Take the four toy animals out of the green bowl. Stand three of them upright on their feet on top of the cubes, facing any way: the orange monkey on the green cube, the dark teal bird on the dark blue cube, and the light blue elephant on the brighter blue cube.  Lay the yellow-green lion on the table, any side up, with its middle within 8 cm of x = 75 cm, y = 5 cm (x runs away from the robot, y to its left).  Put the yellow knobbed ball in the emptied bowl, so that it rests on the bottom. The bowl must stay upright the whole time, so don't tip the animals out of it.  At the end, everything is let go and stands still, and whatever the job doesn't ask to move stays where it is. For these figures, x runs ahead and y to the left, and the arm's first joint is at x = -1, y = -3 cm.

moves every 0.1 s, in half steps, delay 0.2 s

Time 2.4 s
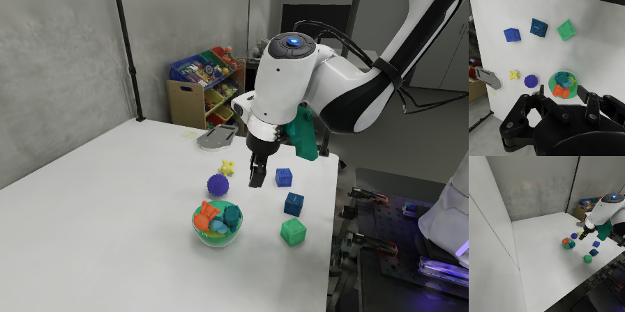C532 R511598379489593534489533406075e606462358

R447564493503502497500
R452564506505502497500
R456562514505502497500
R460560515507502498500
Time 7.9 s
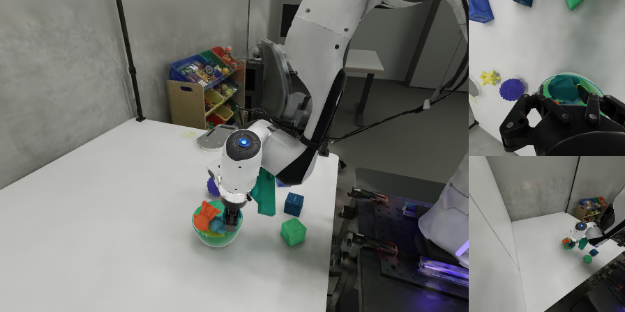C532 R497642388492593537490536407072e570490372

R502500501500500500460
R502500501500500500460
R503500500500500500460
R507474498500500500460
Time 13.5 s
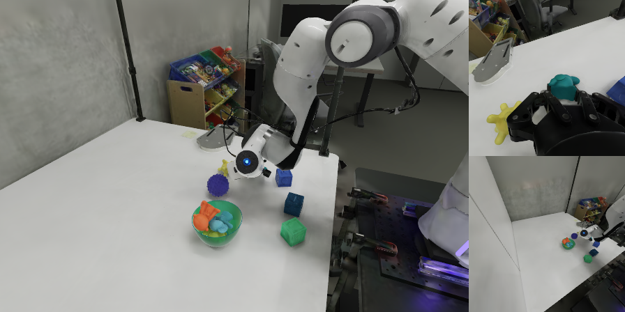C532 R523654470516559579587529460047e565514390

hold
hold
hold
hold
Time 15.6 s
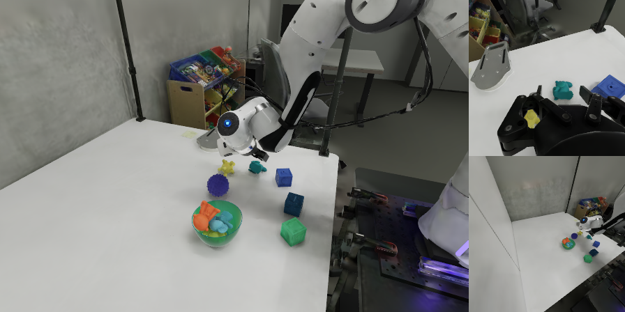C532 R523632468533573560581512442083e574499392

R520412504451528489500
R514418505450528490500
R510430506447526496500
R506440511446524501500
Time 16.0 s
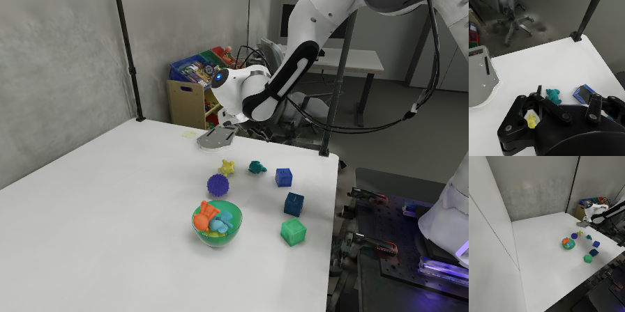C532 R528617472546581537570492429083e581494397

R504460514444520509500
R500478516444518515500
R495502517445516523500
R491518516446512527500
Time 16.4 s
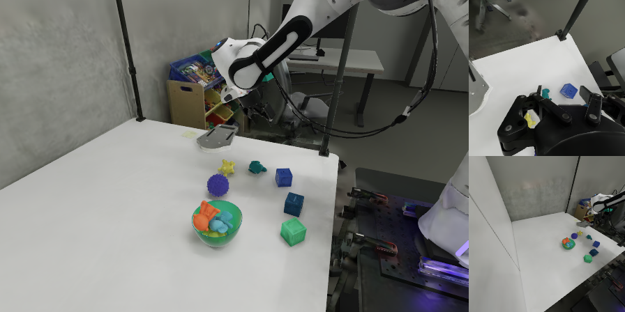C532 R532606476547588510562475426083e586495403

R487536515450508536500
R485544514454506540500
R484554510458504545500
R481558510461502548500
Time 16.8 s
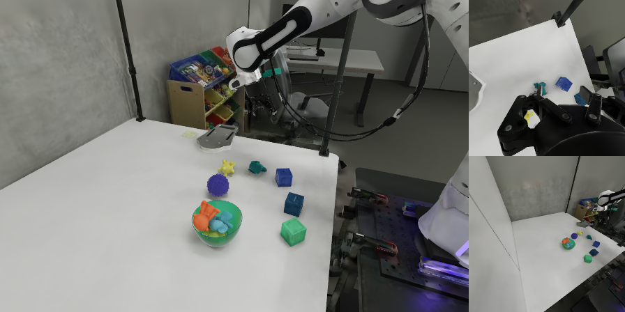C532 R535608480534593486562467429083e592501411

R477564511464502550500
R477566514467502553500
R475568516468502554500
R474566517468502554500
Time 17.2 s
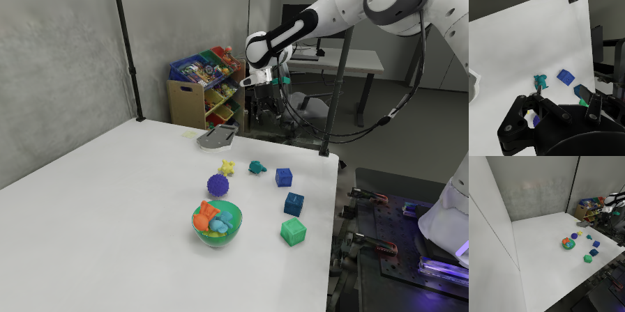C532 R536614482517594470567467434083e598506418

R473566519468502554500
R472564520468502554500
R472564520468504554500
R474564517468504554500
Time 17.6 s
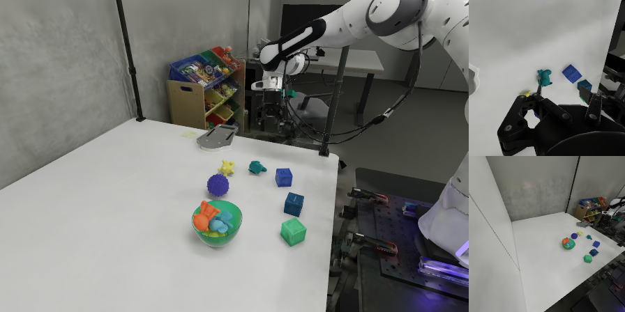C532 R538623484494589456574474438083e606515425

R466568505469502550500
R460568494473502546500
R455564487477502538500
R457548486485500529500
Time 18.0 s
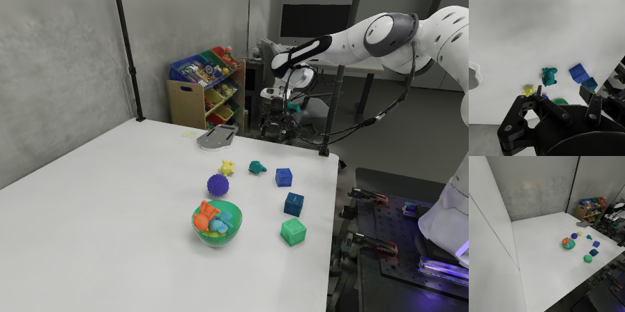C532 R539631487474578443578483440083e612530430

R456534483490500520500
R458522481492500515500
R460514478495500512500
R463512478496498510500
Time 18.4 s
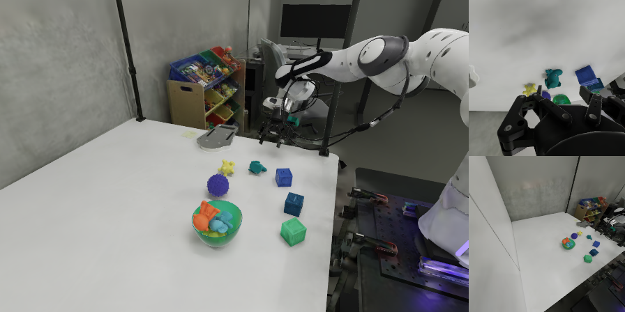C532 R536640485464570438579488440083e612543430

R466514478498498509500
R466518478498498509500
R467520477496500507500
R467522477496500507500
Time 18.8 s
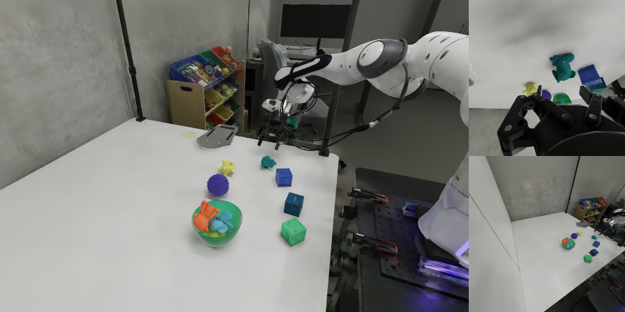C532 R534641483462568437579489440083e612545430

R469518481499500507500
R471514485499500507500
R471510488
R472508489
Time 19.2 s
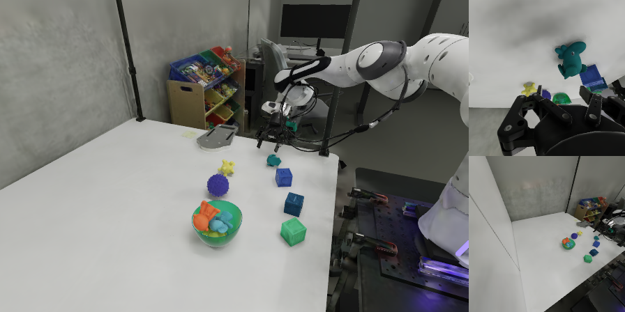C532 R534642482462567436580488441083e611546430

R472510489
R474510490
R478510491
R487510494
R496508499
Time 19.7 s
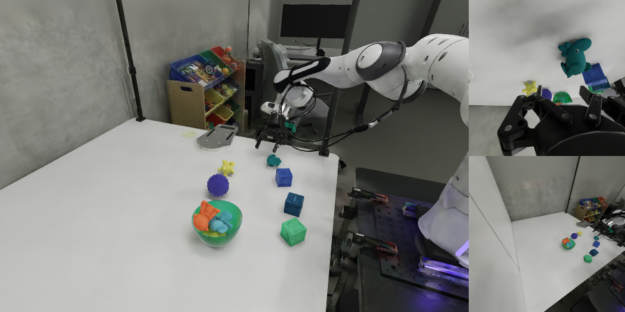C532 R531642480460565436580490440083e611546430

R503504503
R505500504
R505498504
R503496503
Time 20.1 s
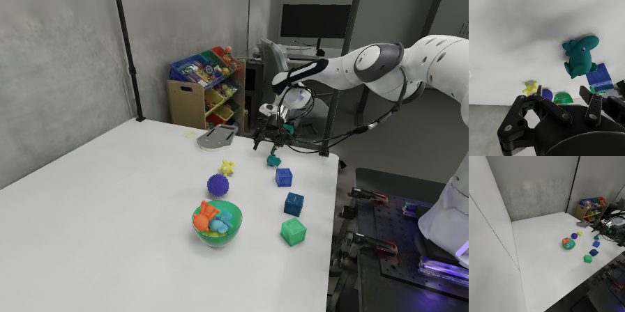C532 R530644480460565436580491440083e610547429

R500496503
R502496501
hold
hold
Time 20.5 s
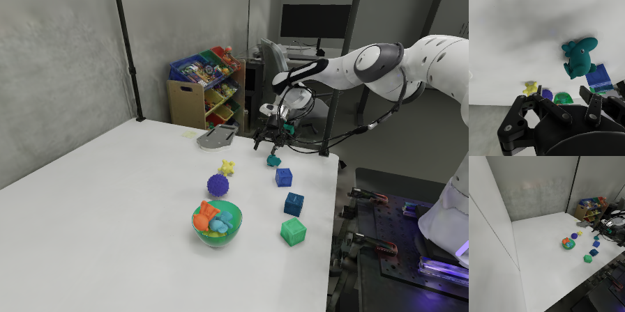C532 R530644480460566436580491440083e610547429

hold
R522502506502496494505
R543508511504492490505
R558512516505490486500
R566510516505486483500
R563510516506486481500
